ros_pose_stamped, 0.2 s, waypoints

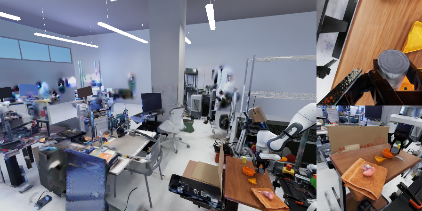R 502 26 87, -4 13 -99, 92 40 1, 43. Camera 747 1379 888, 46 -86 -22, -88 -47 0
pose: {position: {x: 0.5022, y: 0.0257, z: 0.0871}, orientation: {x: -0.548, y: -0.834, z: -0.041, w: 0.053}}
gripper: {position: 0.0428}

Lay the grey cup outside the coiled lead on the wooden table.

pose: {position: {x: 0.5455, y: 0.0449, z: 0.0905}, orientation: {x: -0.596, y: -0.802, z: 0.017, w: -0.021}}
gripper: {position: 0.0030}
